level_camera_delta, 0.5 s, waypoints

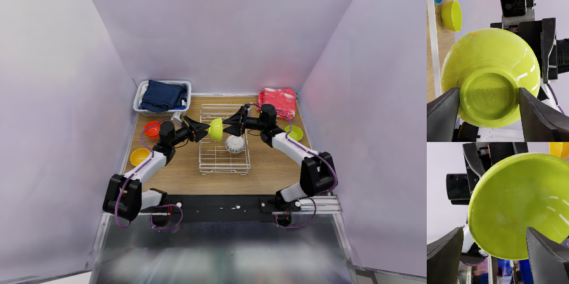R 64 670 470, -96 10 25, 9 99 -7, 56. L -28 697 469, 78 9 62, 11 -99 1, 52. Camera 952, 1 87 49, 100 -1 0

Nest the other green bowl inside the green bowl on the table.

R481484502505500503499 L501505501499501500459
